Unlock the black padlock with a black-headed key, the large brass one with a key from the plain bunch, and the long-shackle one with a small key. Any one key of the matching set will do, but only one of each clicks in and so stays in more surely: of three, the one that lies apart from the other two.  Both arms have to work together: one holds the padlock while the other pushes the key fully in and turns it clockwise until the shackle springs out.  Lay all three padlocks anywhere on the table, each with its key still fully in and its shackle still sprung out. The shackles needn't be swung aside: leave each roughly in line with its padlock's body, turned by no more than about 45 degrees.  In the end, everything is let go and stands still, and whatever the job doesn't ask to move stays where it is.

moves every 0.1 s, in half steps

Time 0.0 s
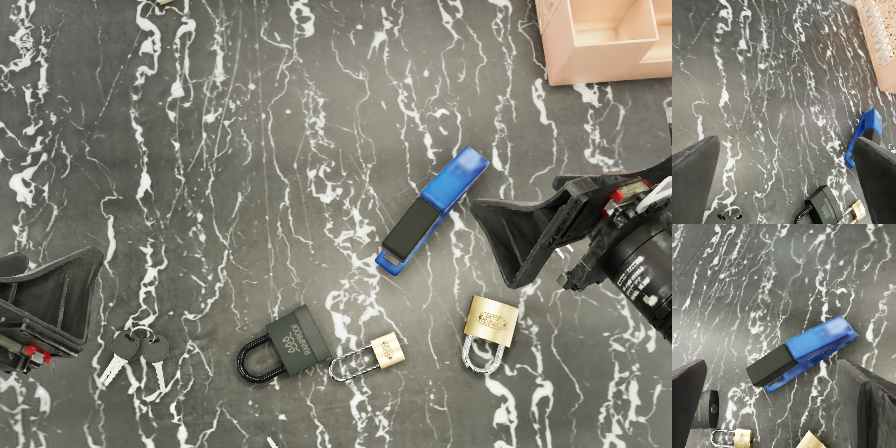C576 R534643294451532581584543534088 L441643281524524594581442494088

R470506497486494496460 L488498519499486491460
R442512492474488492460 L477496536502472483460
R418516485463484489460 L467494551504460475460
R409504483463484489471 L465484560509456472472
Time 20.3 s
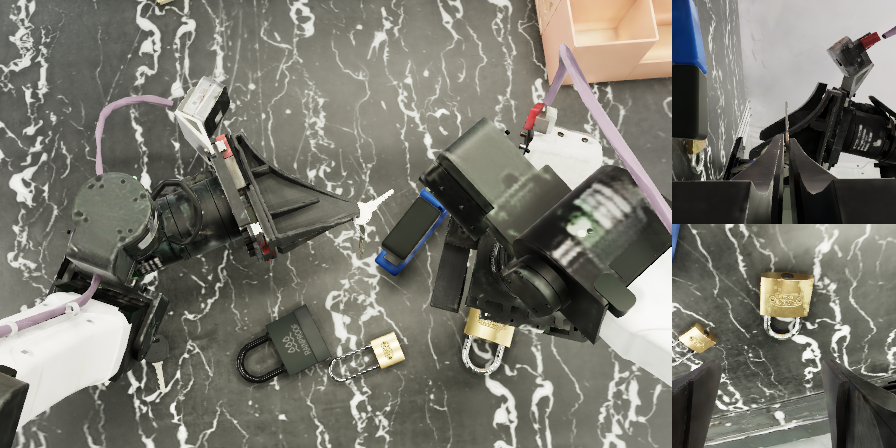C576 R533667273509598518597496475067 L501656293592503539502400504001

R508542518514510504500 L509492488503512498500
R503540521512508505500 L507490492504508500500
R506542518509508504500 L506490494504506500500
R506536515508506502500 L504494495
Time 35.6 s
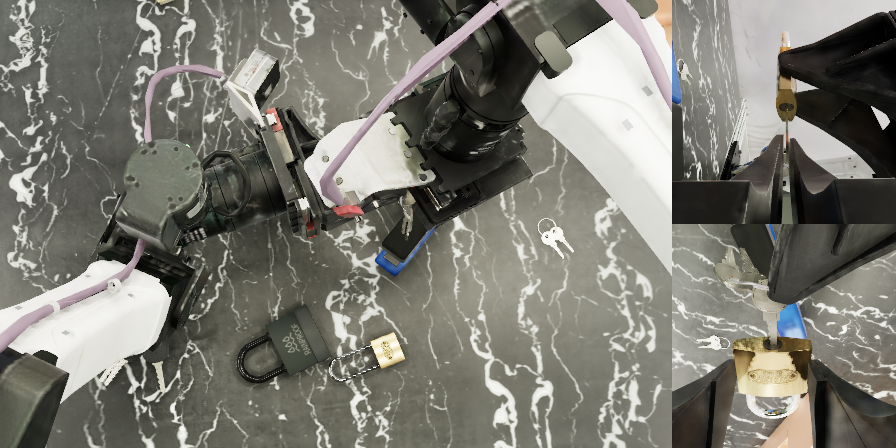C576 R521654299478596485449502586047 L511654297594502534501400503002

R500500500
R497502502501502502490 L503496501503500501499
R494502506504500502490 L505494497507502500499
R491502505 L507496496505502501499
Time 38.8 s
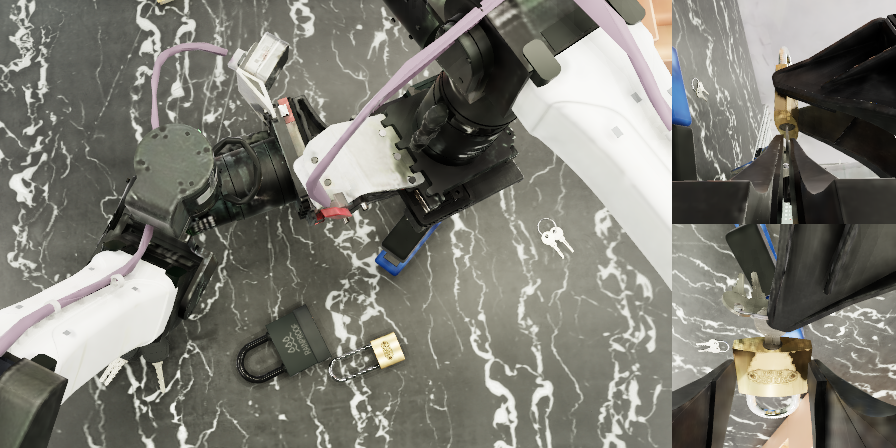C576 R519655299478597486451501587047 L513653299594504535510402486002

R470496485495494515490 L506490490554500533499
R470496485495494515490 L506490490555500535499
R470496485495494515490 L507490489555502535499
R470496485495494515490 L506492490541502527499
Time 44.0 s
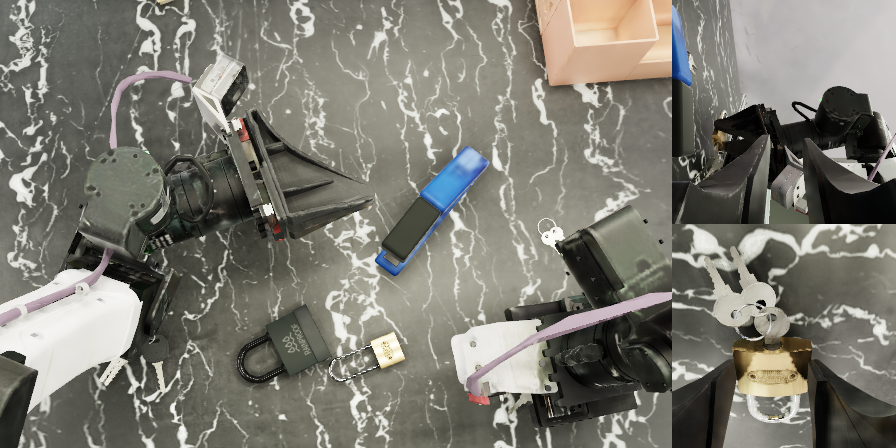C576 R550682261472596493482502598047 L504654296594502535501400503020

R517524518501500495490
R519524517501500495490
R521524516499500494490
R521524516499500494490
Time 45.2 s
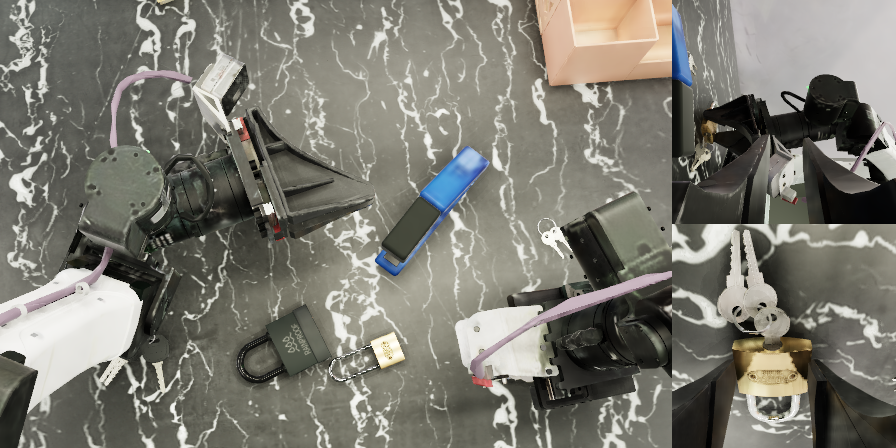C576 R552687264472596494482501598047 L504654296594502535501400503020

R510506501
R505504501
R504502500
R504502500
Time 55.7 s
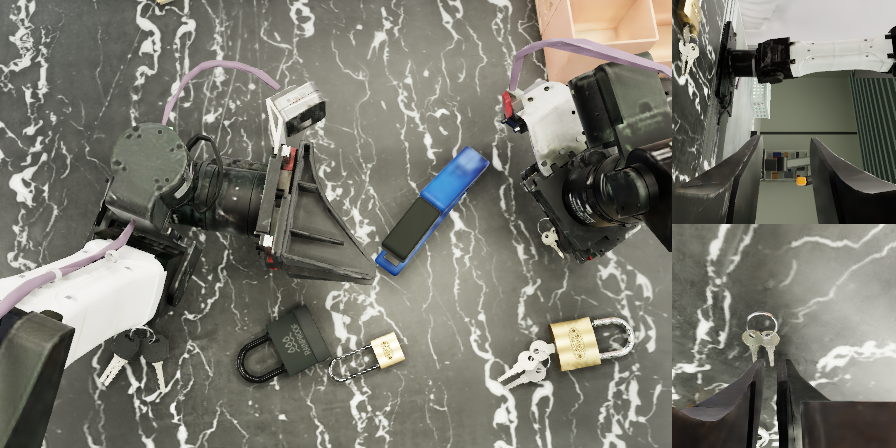C576 R555686293487598518582500557010 L505656279599500484500400502030

R499510503497500499500
R499510503496500498500
R498512504
R499510505497500499500
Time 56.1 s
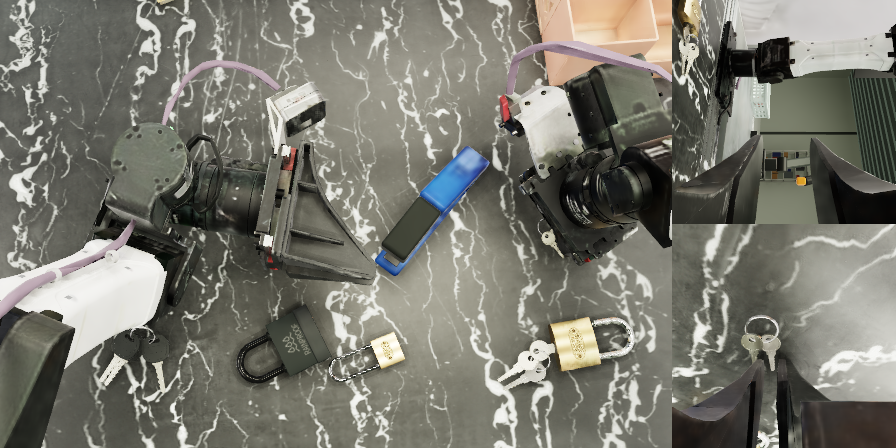C576 R555688292488598516582501557010 L505656279599500484501400503030

R498510508497500499500
R500500500500500500500
hold
R500498500
R500496500
R499494498
R499492498
R499490498
R499490498
R499492498500500500490
R499492498500500500490
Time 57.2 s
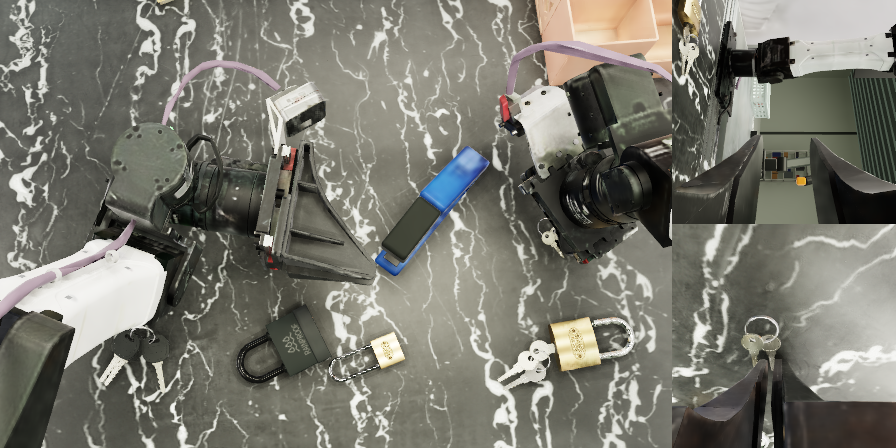C576 R555688292488598515582501557004 L505656279599500484501400503030

R499492498500500500495
R499492498
R498492501
R499492503
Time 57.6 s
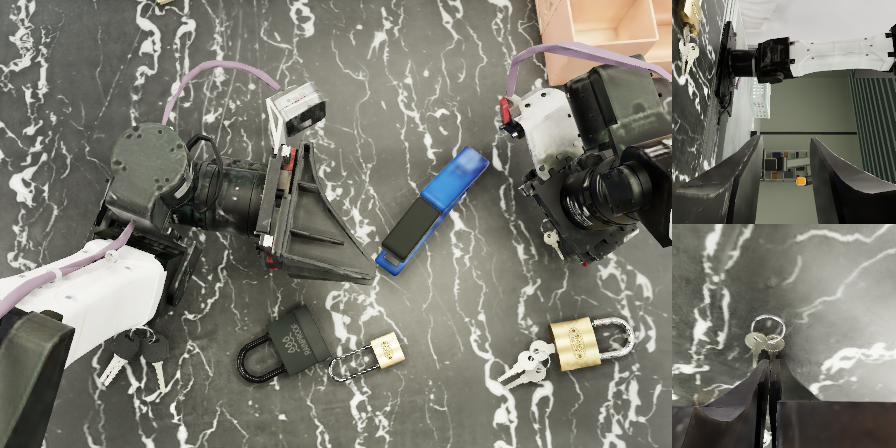C576 R556688291488598514582501557003 L505656279599500484501400503030

R498492504
R497492506
R497492506
R497494506
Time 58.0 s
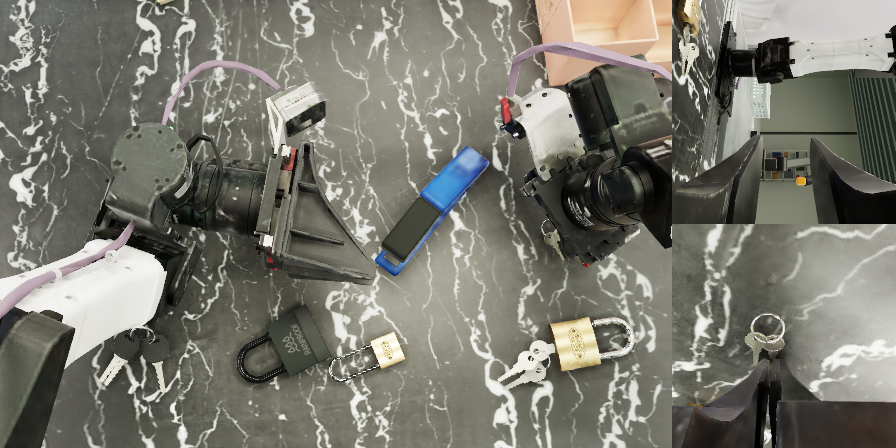C576 R556687291488598515582501557003 L505656279599500484501400503030

R497496506
R499496505
R499496505
R498498504
R498498504
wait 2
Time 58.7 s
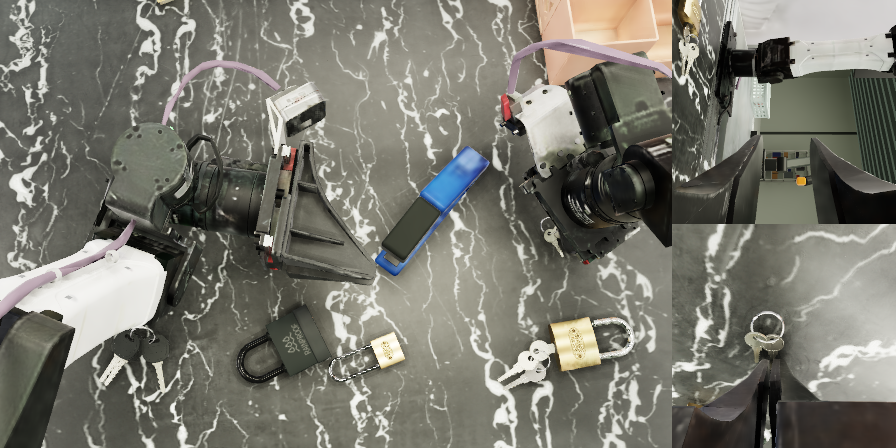C576 R555687292488598515582501557003 L505656279599500484501400503030

R498470501 L502500499
R498442501 L504500500
R497436502 L504500500
R485426495500490500498 L506500499
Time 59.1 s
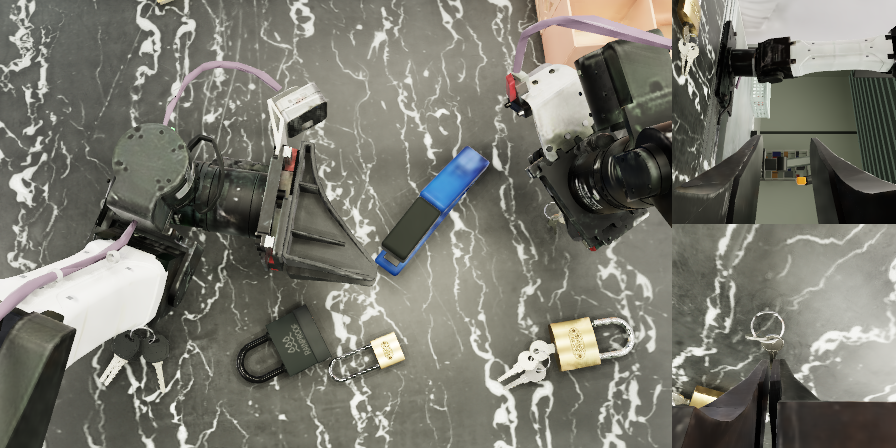C576 R555679295487597519582500557003 L506656279599500483501400503030

R477432481495480499498 L506500499
R476446475491478496498 L507500500
R459450469491466496498 L508500502
R447456464491456496498 L511500503
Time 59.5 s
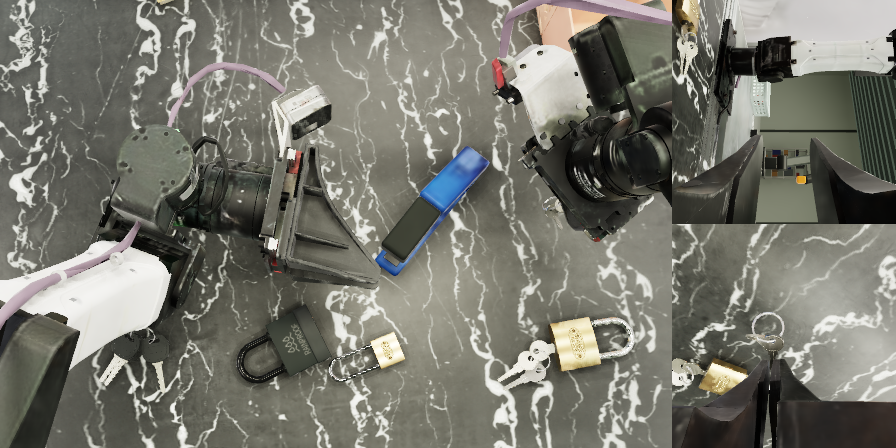C576 R550669294486598517576499565003 L506656278598500483501400503030

R435462459492448498498 L511500503
R427466459492442498498 L512498505
R430472455492442498498 L512498505
R432474454494440497498 L512498505
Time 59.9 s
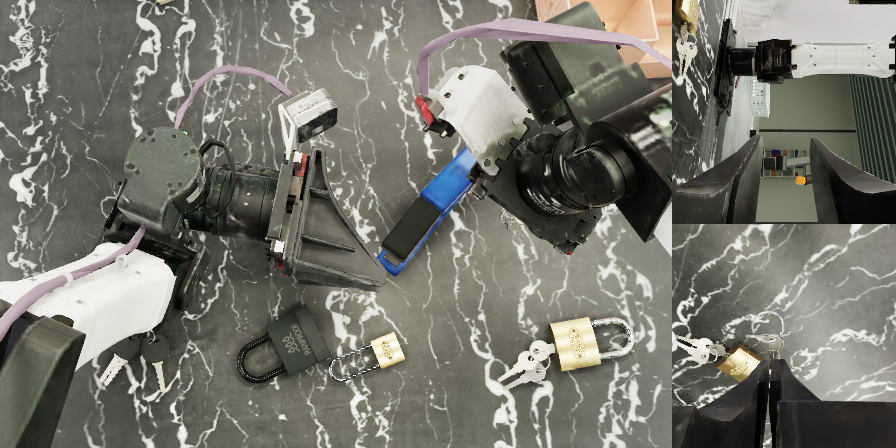C576 R539661290483598514555498583003 L508656278598500482501400503030

R432478451492440498498 L513496506
R433482449491440496498 L513496506
R439484450491444496498 L511496507
R448492454491450496498 L512494509
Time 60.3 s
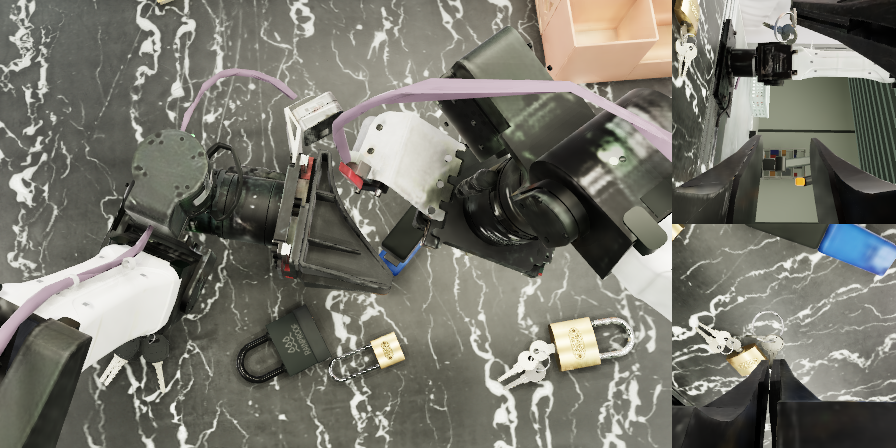C576 R528655284479597510530497595003 L509657277598501482501400504030

R459500457490458494498 L510494510
R476510470490470494498 L509492511
R480512474490476494498 L508492509
R481512476490478494498 L508492509
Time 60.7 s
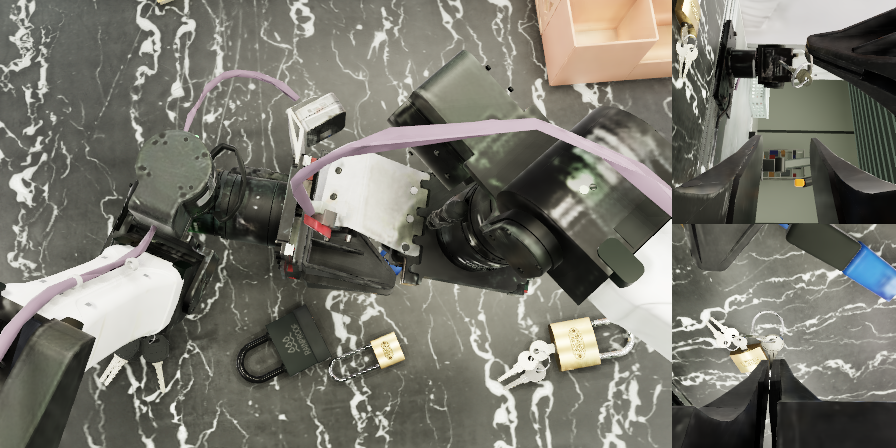C576 R524652280479598506516497599003 L509657277598501483501400504030

R480512477491478496498 L508492509
R477510476491480496498 L508492509
R481512479491482496498 L507492508
R482512481493484495498 L505496504
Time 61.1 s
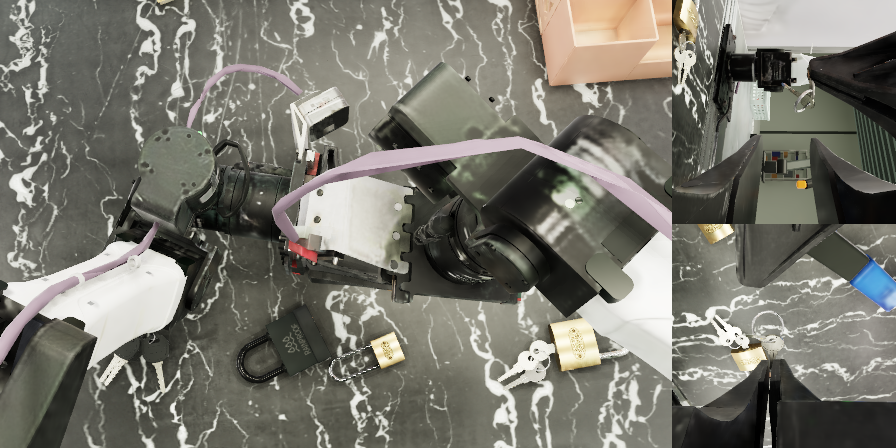C576 R521651277479598504508497600003 L510656278599500483501400503030

R482514481493482495498 L504498502
R482514481491484496498
R486516487491488496498
R491518492491492496498
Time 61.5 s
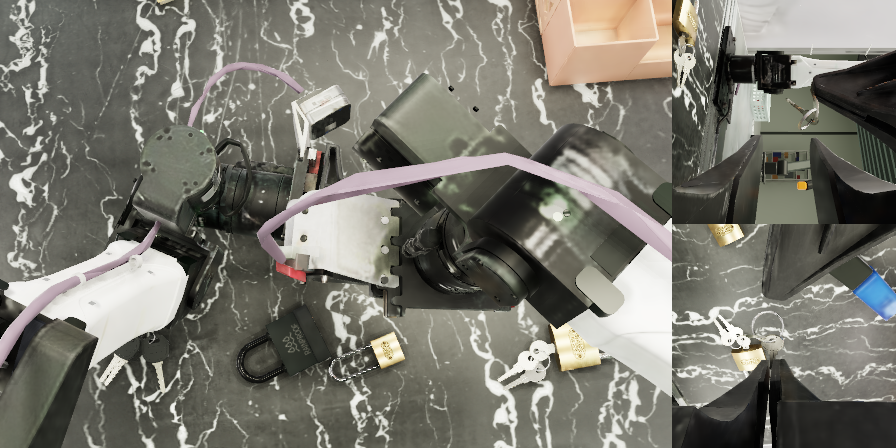C576 R519650276479598503503497600003 L511656278599500483501400502030

R493520492493494495498
R495522491493494495498
R493522492493494495498
R494520494494496497498
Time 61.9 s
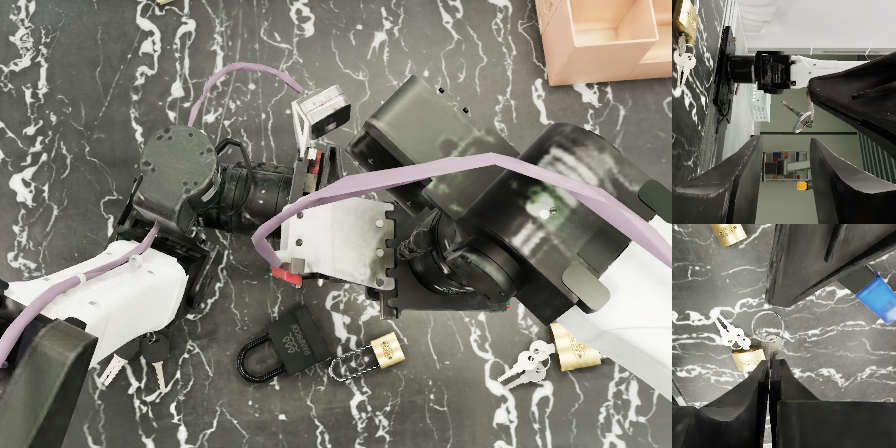C576 R519652275480598501501499600003 L511656278599500483501400503030

R497514495495498499498
R500504496
hold
hold
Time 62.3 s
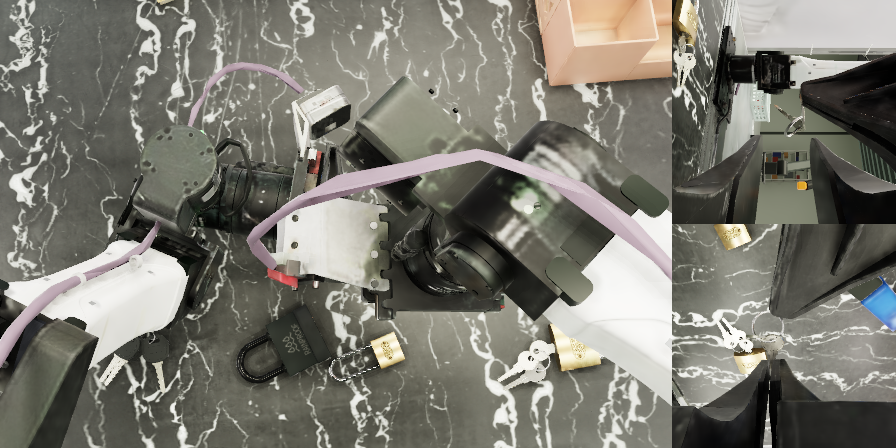C576 R518653275480598499500501600003 L511656278599500483501400503030

hold
hold
hold
hold
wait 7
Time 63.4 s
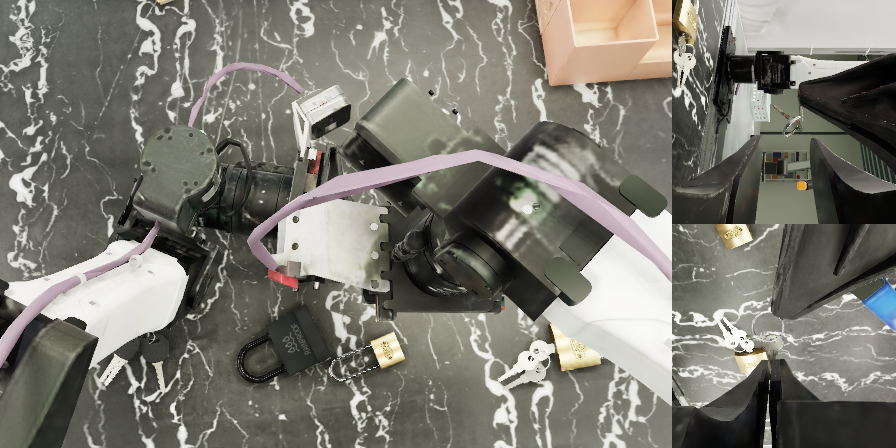C576 R519653275480598499500501600003 L511656278599500483501400503030

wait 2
L504500500
L510500501
L514502501
L519502501
L519502501
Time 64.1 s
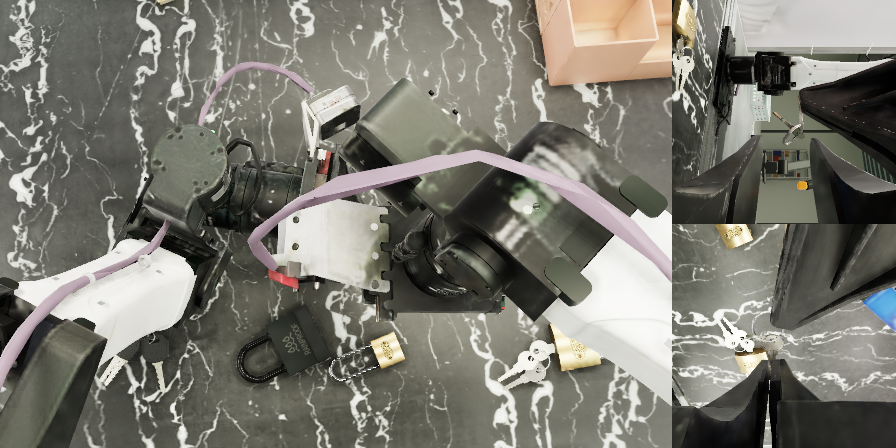C576 R519653275480598499500501600003 L513656278598500482501400502030

L519500501
L517500502
L517502502
L517502502
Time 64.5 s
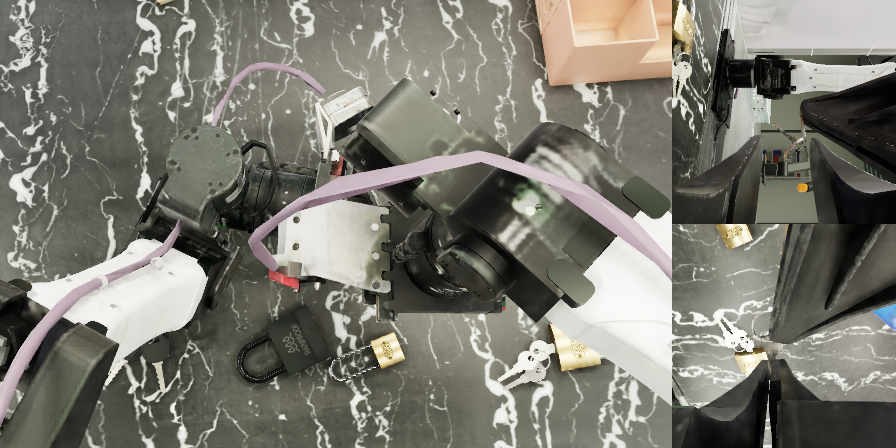C576 R519653275480598499500501600003 L516656278598500482501400502030

L517502502
L513500502
L506500503
L502498503501498502495
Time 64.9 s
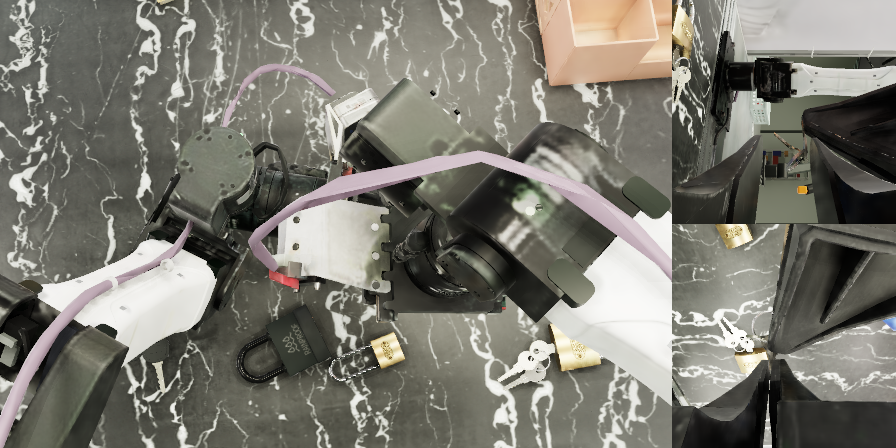C576 R519653275480598499500501600003 L518656278598500482501400503029

L499496505501498502495
L498494504501498502491
L495490503500498500494
L493490504500498500490
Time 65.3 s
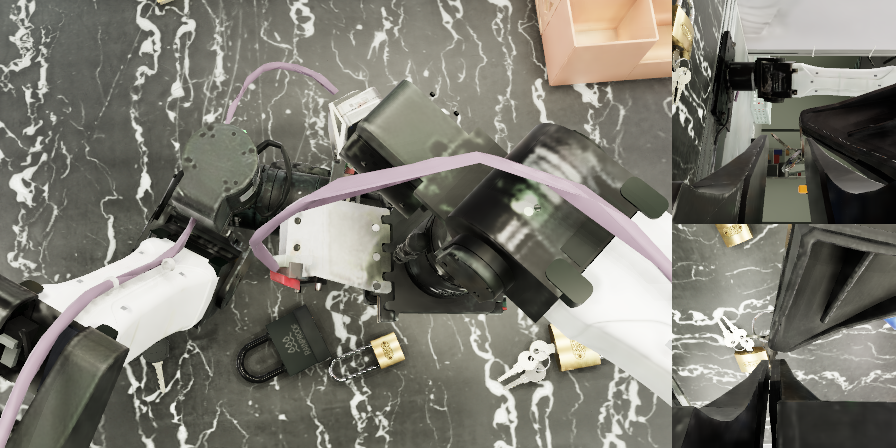C576 R519653275481598499500501600003 L518656278598501482501400502021

L490490503498496501493
L490488503498496501490
L491490501498496501493
L491490501497496502493
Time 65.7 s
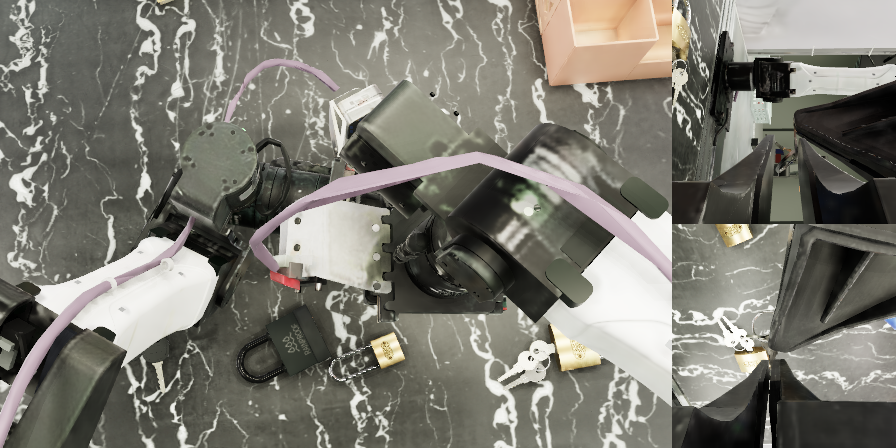C576 R519653275481598499500501600003 L518655278598500482500400501013

L493492500497496502495
L496490500497496502495
L497490499497496502495
R497498502 L497490502
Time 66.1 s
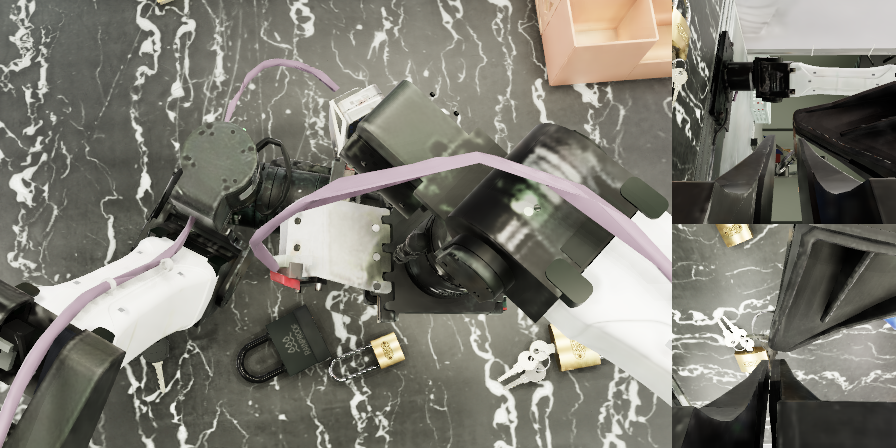C576 R519653275481598499500501600003 L518655278598500482501400501012

L498490504
L498490504
L498490504
L498490504498496501489
L498490504
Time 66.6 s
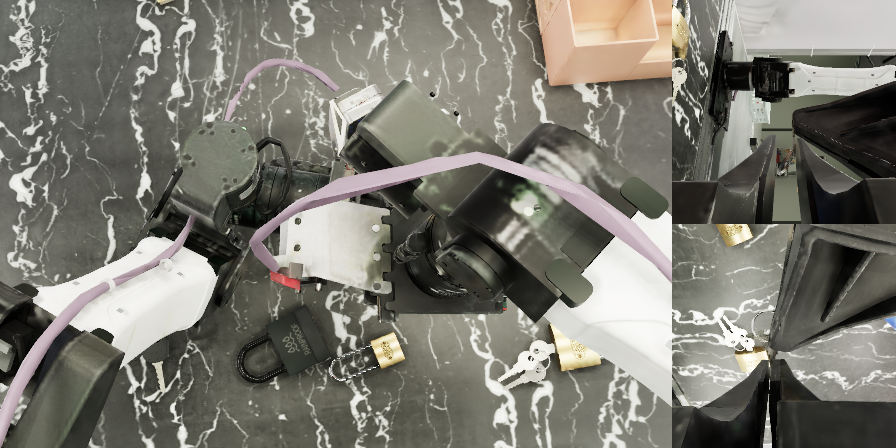C576 R519653275481598499500501600003 L518654278598500482501400501006

L498492504498496501490
L497502502
L497502502
L497502502
